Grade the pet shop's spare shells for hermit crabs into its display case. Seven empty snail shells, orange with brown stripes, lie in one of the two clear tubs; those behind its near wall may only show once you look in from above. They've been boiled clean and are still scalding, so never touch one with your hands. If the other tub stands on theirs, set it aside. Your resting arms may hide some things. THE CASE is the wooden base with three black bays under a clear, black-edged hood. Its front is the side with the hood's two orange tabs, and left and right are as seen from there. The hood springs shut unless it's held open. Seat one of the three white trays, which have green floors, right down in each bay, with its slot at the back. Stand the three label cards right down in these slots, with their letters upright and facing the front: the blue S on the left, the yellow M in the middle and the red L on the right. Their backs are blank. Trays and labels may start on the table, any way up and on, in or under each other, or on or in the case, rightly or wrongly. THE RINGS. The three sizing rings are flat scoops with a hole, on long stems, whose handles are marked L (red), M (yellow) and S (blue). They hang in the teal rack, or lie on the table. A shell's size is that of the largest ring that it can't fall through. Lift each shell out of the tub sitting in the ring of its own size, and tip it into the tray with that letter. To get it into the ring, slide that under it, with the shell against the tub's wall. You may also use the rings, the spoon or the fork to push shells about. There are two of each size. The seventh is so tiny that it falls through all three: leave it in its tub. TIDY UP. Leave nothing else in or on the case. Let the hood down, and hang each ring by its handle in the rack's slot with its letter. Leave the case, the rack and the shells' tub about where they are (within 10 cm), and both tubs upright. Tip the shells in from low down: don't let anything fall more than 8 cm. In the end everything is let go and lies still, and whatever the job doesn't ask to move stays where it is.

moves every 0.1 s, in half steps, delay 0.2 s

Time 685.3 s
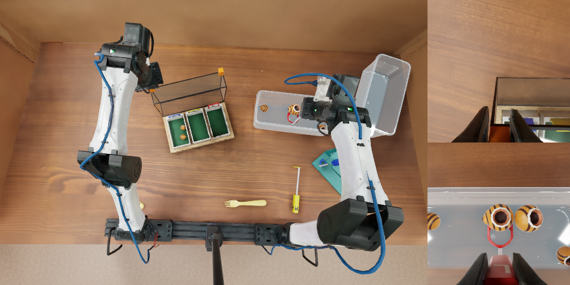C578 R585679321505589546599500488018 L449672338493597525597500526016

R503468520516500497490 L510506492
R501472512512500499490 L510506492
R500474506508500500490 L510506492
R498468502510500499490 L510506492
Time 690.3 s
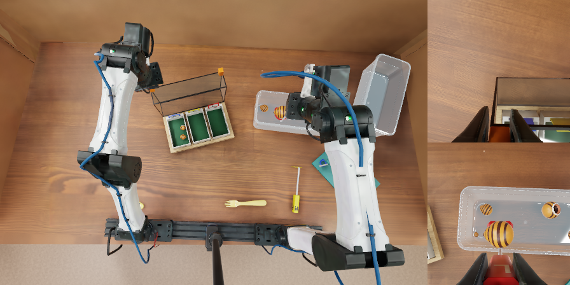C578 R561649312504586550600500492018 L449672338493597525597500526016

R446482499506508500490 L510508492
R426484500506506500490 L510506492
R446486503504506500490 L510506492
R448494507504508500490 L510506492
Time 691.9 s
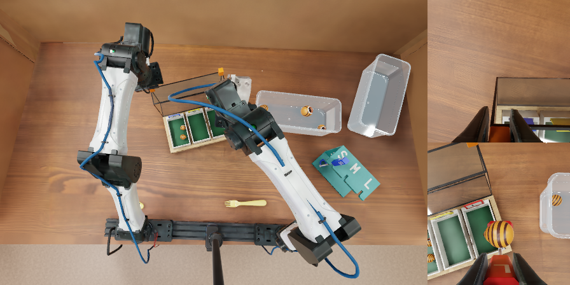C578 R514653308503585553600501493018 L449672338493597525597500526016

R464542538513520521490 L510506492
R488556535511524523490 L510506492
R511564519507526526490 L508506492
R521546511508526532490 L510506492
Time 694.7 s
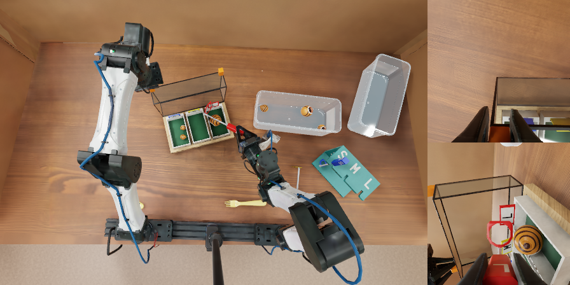C578 R525690304458528586506596471018 L449672338493597525597500526016

R512542493495500512490 L510506492
R512544493493500512490 L510506492
R510538494492500506490 L510506492
R506530494492498502490 L510506492
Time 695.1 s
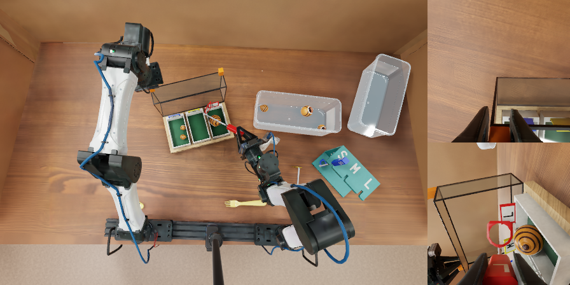C578 R526692304456522587497597474018 L449672338493597525597500526016

R506522496494498500490 L510506492
R506520498 L510506492
R506520498494500498490 L510506492
R506520498494500498490 L510506492
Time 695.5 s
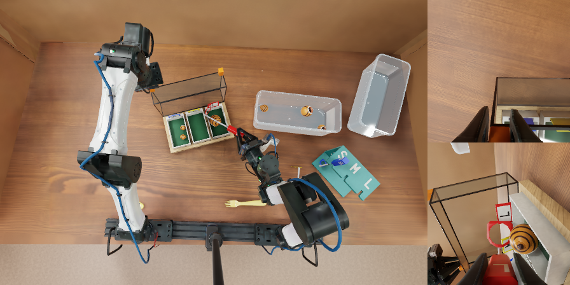C578 R526693303455523587495596473018 L449672338493597525597500526016

R504516498 L508506492
R504512500 L510506492
R502506500 L510506492
L510508492
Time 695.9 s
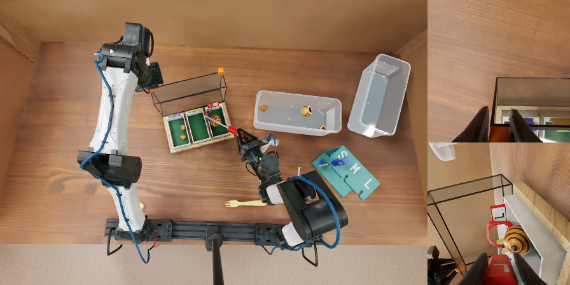C578 R526695303456524586496596471018 L449672338493597525597500526016

L510506492
L508506492
L510506492
R494480508504498498490 L510506492
R491460518508498496490 L510506492
R487430519509498488490 L510506492
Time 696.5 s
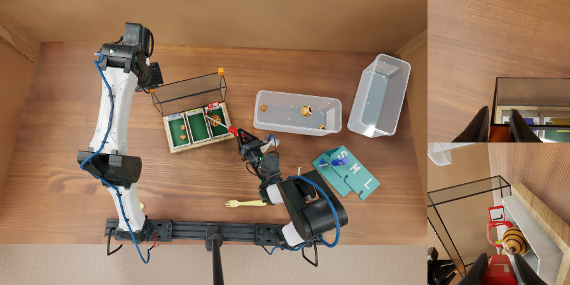C578 R527696303456525586496595470018 L449672338493597525597500526016

R483400519513496481490 L510506492
R483388513516492469490 L508506492
R479384511518490463490 L510506492
R479382517520490455490 L510506492
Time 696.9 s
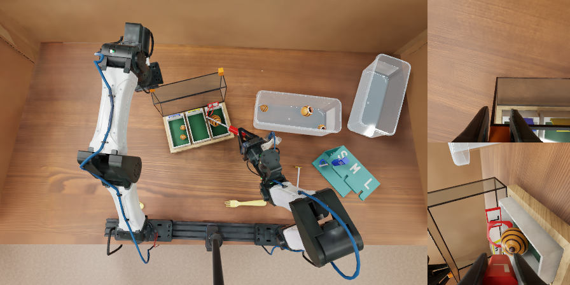C578 R526691303457536583506593463018 L449672338493597525597500526016

R477376525524490451490 L510506492
R490372531524488451490 L510506492
R502376530523488449490 L508506492
R529376529519486449490 L510506492
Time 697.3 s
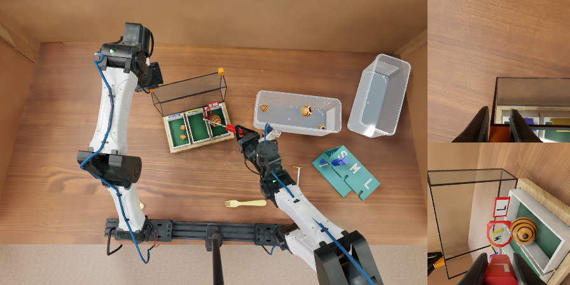C578 R523681303460548578531587462018 L449672338493597525597500526016

R549376528517484449490 L510506492
R580372528516482451490 L508506492
R597374527514476451490 L510506492
R591384523512474457490 L510506492
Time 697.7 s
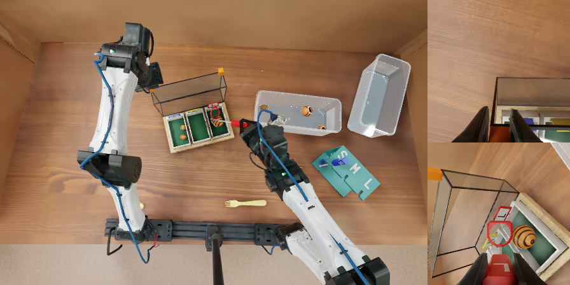C578 R531670305469561573555574461018 L449672338493597525597500526016

R575392520514472461490 L510506492
R563408515510472465490 L510506492
R539434514511478473490 L510508492
R545446516509480474490 L510506492
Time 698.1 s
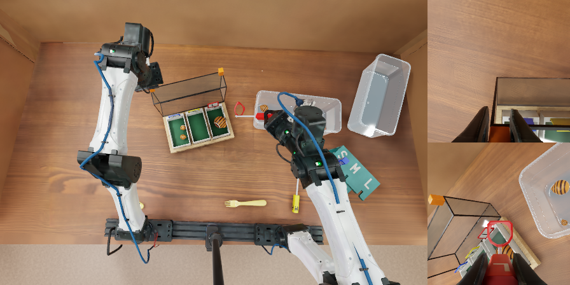C578 R547657307476569569571561465018 L449672338493597525597500526016

R557450511502480470490 L508508492
R573444514502480468490 L510508492
R577444518504478464490 L510508492
R579452518504476462490 L510506492
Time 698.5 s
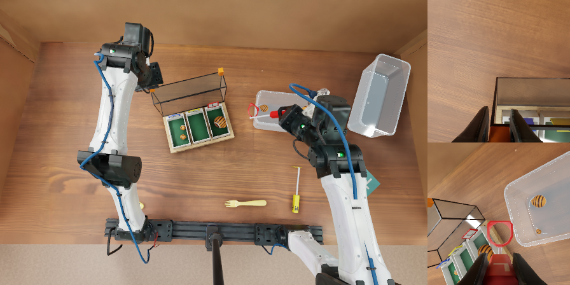C578 R556654308479574564579551467018 L449672338493597525597500526016

R573460516502478464490 L508506492
R575468514502478462490 L510506492
R579470514500476460490 L510506492
R579472512500478460490 L510506492
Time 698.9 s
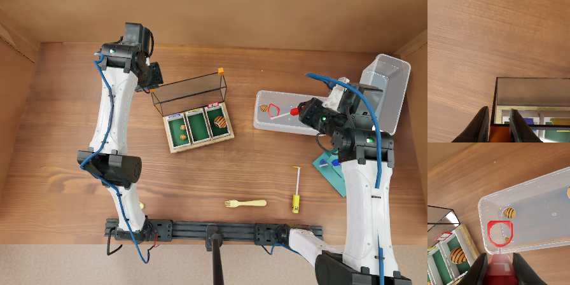C578 R569650309486579559588537472018 L449672338493597525597500526016

R583474514500478460490 L510506492
R587476512498480458490 L510506492
R587478510498482458490 L508506492
R579498508498482460490 L510506492
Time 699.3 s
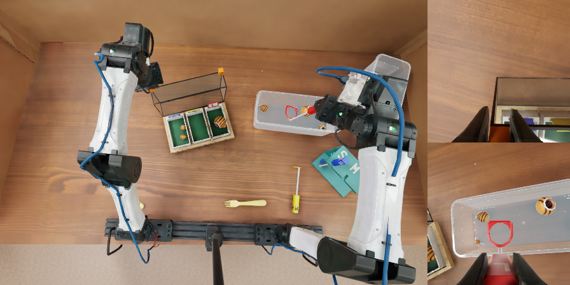C578 R581650311493583555595522479018 L449672338493597525597500526016

R570518506496484464490 L510506492
R548536508497488472490 L510506492
R526550505495492480490 L510506492
R510556499491496488490 L510506492
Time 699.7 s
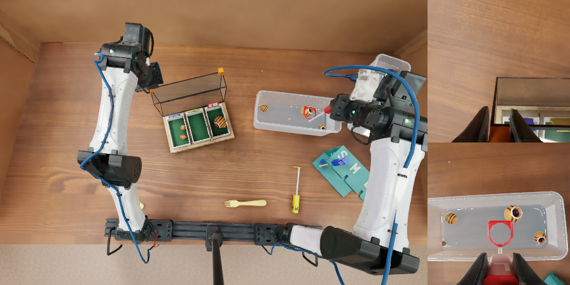C578 R593651312502585553599507486018 L449672338493597525597500526016

R506544500494498492490 L510506492
R506530500496498492490 L510506492
R504524502496498492490 L510506492
R504520504496500492490 L510506492
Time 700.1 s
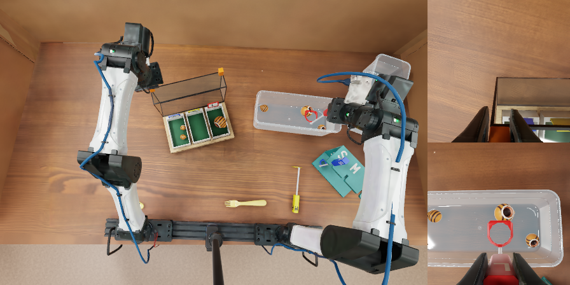C578 R595660313504586551599502488018 L449672338493597525597500526016

R504520504496500494490 L510508492
R500520504496500494490 L510506492
R498520504496498494490 L510506492
R498518504496498494490 L510506492
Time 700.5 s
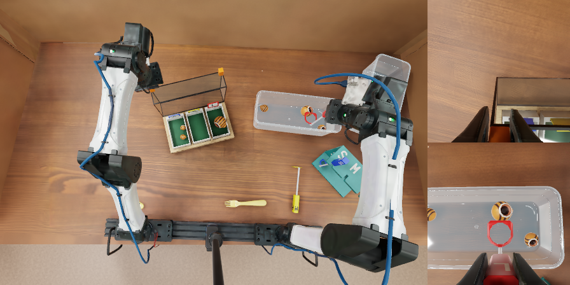C578 R595663313505587549599501487018 L449672338493597525597500526016

R496516504496498494490 L508506492
R496510504498498494490 L510506492
R496504504500498494490 L510506492
R498502502500498494490 L510506492
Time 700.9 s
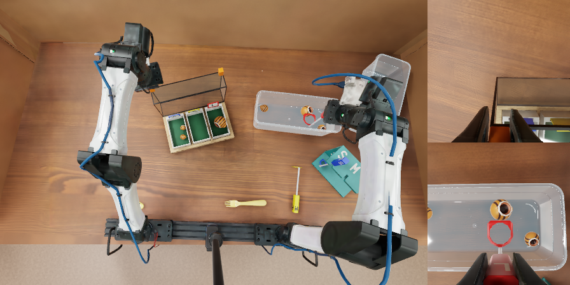C578 R596666313505588548599501487018 L449672338493597525597500526016

L510506492
L510506492
L508506492
L510508492
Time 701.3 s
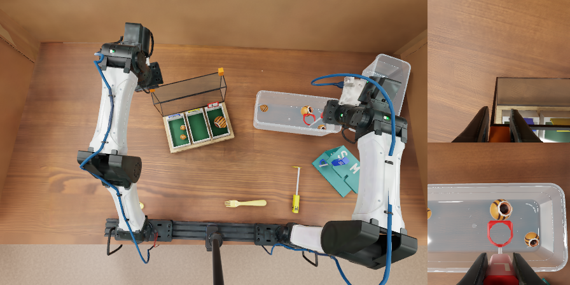C578 R596666313506588548599500487018 L449672338493597525597500526016

L510506492
L510506492
L508506492
L510506492
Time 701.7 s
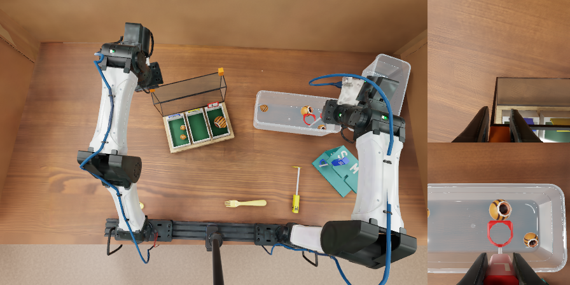C578 R595667314507588547599499488018 L449672338493597525597500526016

L510506492
L510506492
R498504502 L510506492
R498510502498500502490 L508506492
R498524502492500504490 L510508492
R500536506490500505490 L510508492
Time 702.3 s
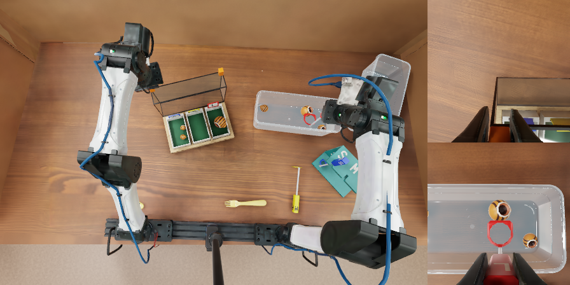C578 R595667314507588548599498488018 L449672338493597525597500526016

R500546508488500505490 L510506492
R500540508490500505490 L510506492
R500526506494500504490 L510506492
R500522508 L510506492
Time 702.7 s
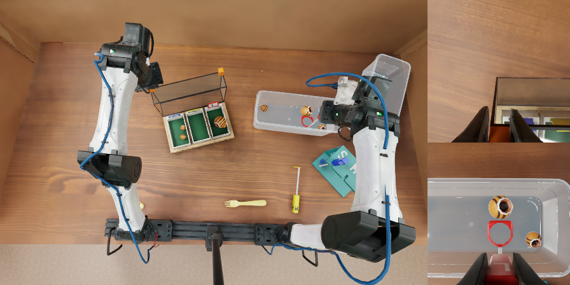C578 R595672314506590543599499488018 L449672338493597525597500526016

R500520508496500502490 L510506492
R500524506494500504490 L510506492
R500524504494500504490 L510508492
R500520504 L508506492
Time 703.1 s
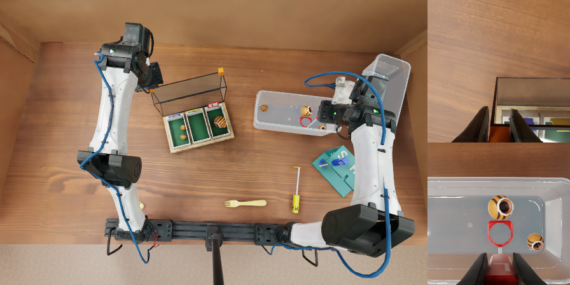C578 R596676315505591541599499488018 L449672338493597525597500526016

R500518506496500502490 L510506492
R500518504 L510506492
R500516502 L510506492
R500508502 L510506492
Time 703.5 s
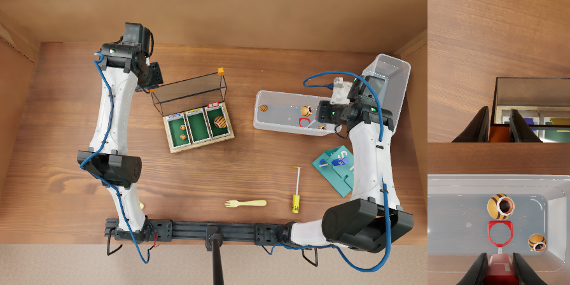C578 R596678316505592540599500488018 L449672338493597525597500526016

R500504502 L508506492
R500504502 L510506492
R500504502 L510506492
R500504502 L510506492
R500504502 L510506492
R502504502 L508506492
R502504502 L510506492
R502504502 L510506492
R502504500 L510506492
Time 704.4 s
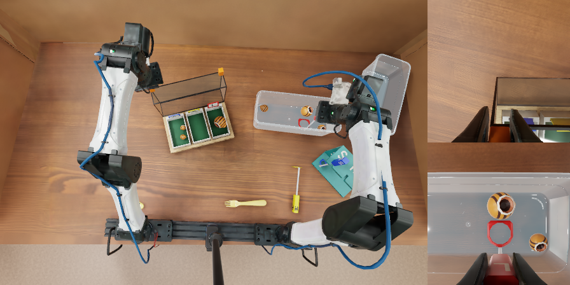C578 R596679316505592539599500488018 L449672338493597525597500526016

R500504500 L510506492
R500504498 L510506492
R500504498 L508506492
R500500506502500502490 L510506492
R501498514506498502490 L510506492
R501494522510498501490 L508506492
R501490528514498501490 L510506492
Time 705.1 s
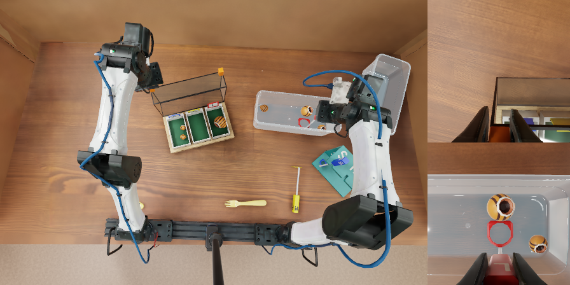C578 R596679317505592540599500488018 L449672338493597525597500526016

R502482530516498501490 L510506492
R502476532518498499490 L510506492
R502472532520498499490 L510506492
R499468528520496499490 L508506492
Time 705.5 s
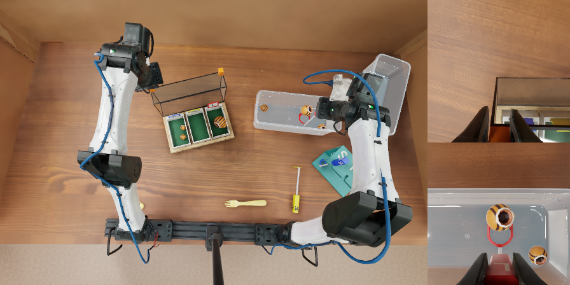C578 R597679321505590544599500489018 L449672338493597525597500526016

R497468516516496501490 L510506492
R496472508512498501490 L510506492
R496468504510498499490 L510506492
R498462502512500499490 L510506492
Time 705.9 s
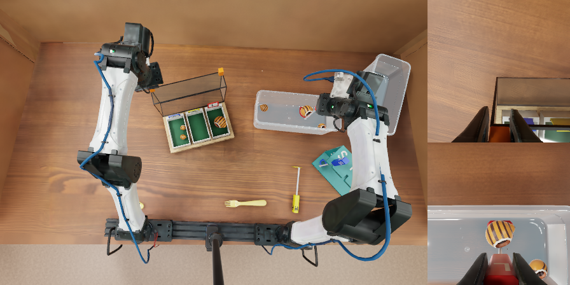C578 R597678325505587549599500490018 L449672338493597525597500526016

R496448492512500497490 L510506492
R493436484512500497490 L508506492
R490428470508500498490 L510506492
R490422462508502496490 L510506492
R492418466510502494490 L510506492
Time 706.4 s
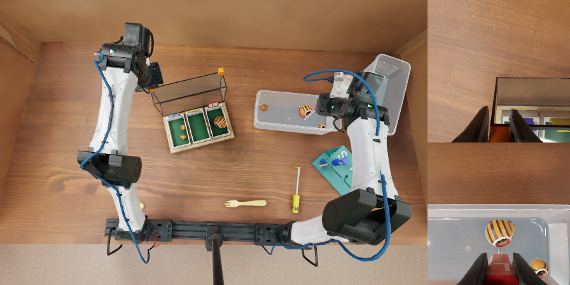C578 R597678323504588547599501490018 L449672338493597525597500526016

R493420472512502493490 L510506492
R495432478510502494490 L510506492
R495434482512502493490 L510506492
R495436484512502493490 L510506492
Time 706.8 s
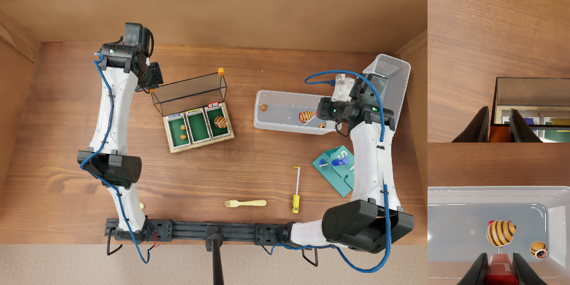C578 R595675318504589545599501489018 L449672338493597525597500526016

R493432482512502493490 L510506492
R493430480512502493490 L510506492
R493430482512502495490 L510506492
R495430486514502495490 L510506492
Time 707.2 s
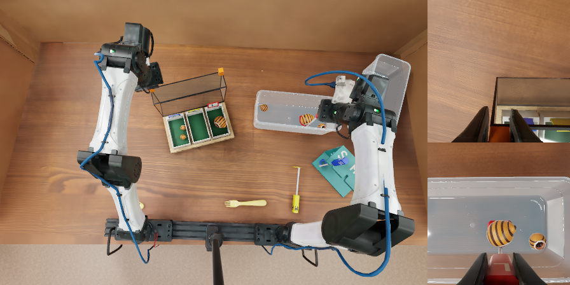C578 R595674316505590543599500489018 L449672338493597525597500526016

R496432494516502493490 L508508492
R498434498518502493490 L510506492
R498434498516502493490 L510508492
R498436498516502495490 L510506492
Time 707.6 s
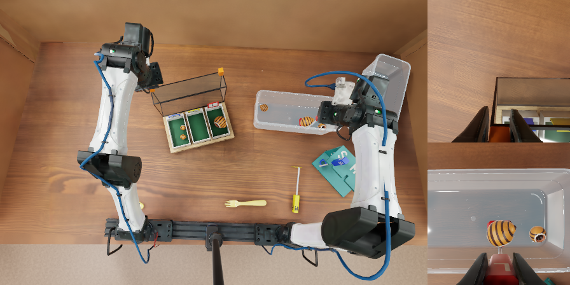C578 R595673314505591541599500489018 L449672338493597525597500526016

R498436500516502495490 L508506492
R498442500516502495490 L510506492
R498458502512502497490 L510506492
R498480500506502498490 L510506492
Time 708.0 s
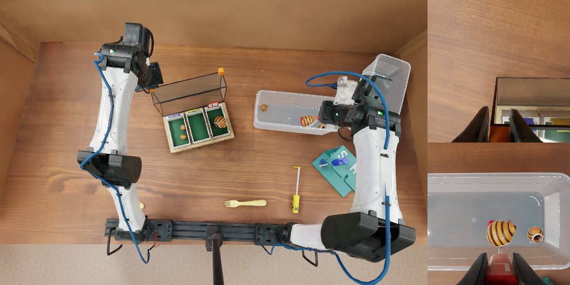C578 R594668314506589545599499489018 L449672338493597525597500526016

L510508492
R500504500 L508506492
R502504500 L510508492
L510506492
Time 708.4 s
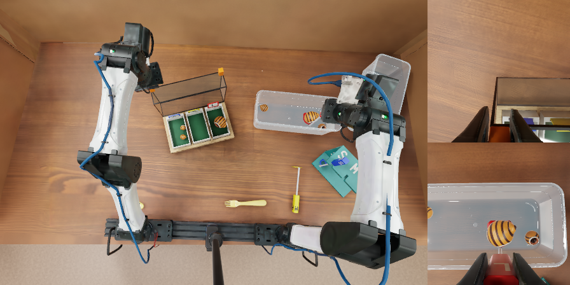C578 R594665314508588547599498488018 L449672338493597525597500526016

L508506492
L510506492
L510506492
L510506492
L510506492
R500504500 L510506492
R500504500 L510506492
R500504498 L510508492
R500492498 L510506492
R500480498500500502490 L510508492
R502446494504500502490 L510506492
R502410496508500502490 L510506492
R484398499512500501490 L510506492
R468402500514500501490 L510506492
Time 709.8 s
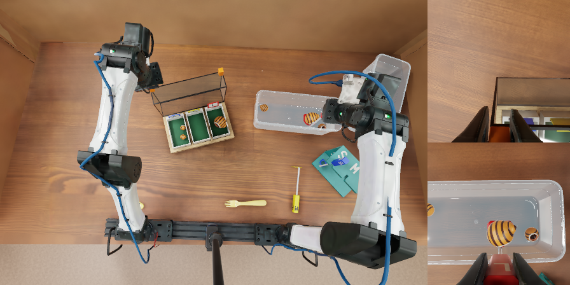C578 R594661313507588546599498488018 L449672338493597525597500526016

R442434495508500504490 L510506492
R420456496506498504490 L510506492
R418470496 L510506492
R422480494 L510506492
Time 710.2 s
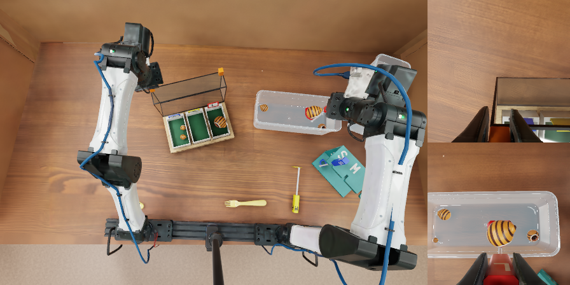C578 R588649313506586551599499489018 L449672338493597525597500526016

R421486492502506500490 L510506492
R419492490500506500490 L510506492
R445496489500508500490 L510506492
R447504489498508500490 L510506492
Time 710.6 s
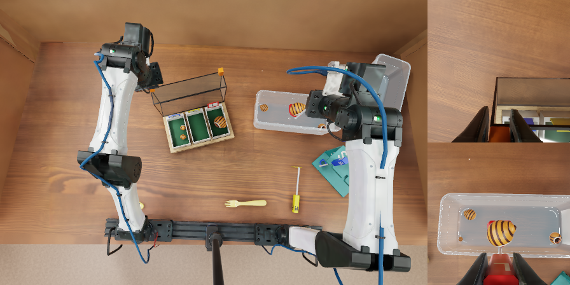C578 R573646313504585553600500492018 L449672338493597525597500526016

R441506487496508500490 L508506492
R423508486496506500490 L508506492
R445508487496506500490 L510506492
R447510491496508498490 L508506492
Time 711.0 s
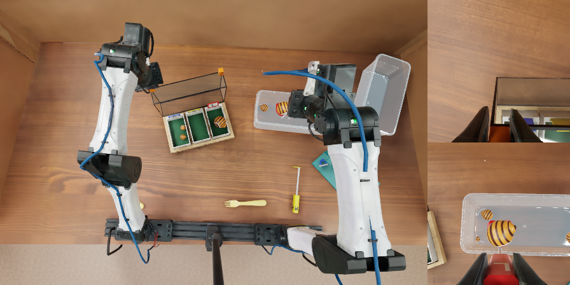C578 R561645313504584554600500492018 L449672338493597525597500526016

R443514491496508498490 L510506492
R424516494496506498490 L510506492
R446516499496506498490 L510506492
R448520503496508496490 L510506492
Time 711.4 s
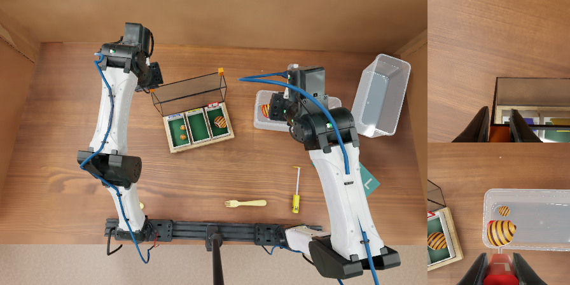C578 R547646311503584554600501493018 L449672338493597525597500526016

R442520503496508496490 L510506492
R424520504498506498490 L510506492
R444516505498506498490 L508506492
R446518505498508498490 L510506492
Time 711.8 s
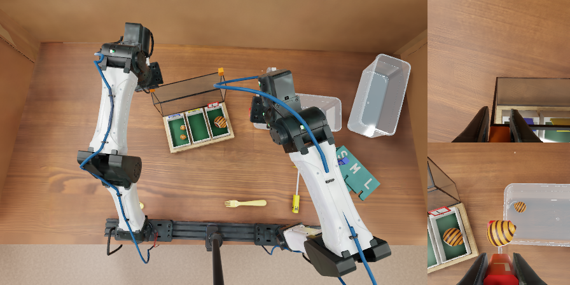C578 R536648310503585553600501493018 L450672338493597525597500526016

R440516507500508496490 L510506492
R424520504498506496490 L510506492
R444520503498506496490 L510506492
R446522507498506498490 L508506492
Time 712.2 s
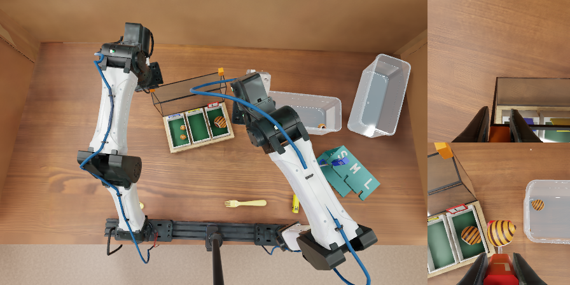C578 R524650310503585553600501493018 L450672338493597525597500526016

R440520507500508498490 L510506492
R426522508500506498490 L510506492
R430536512502510504490 L510506492
R443544521506514510490 L510506492
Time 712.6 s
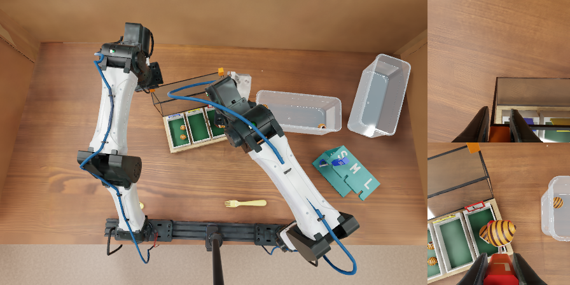C578 R515652310503585553600502493018 L450672338493597525597500526016

R467548530511520519490 L510506492
R491566526507522522490 L510506492
R511570511503524524490 L510506492
R520548503506524532490 L510506492
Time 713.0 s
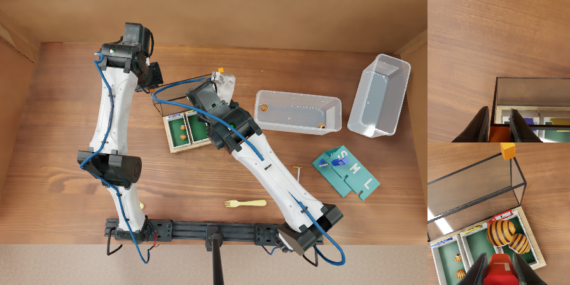C578 R504659315497580560598513487018 L450672338493597525597500526016

R530522494510526538490 L510506492
R533512488510528542490 L510506492
R531520482506528542490 L508506492
R529534481504526540490 L508506492
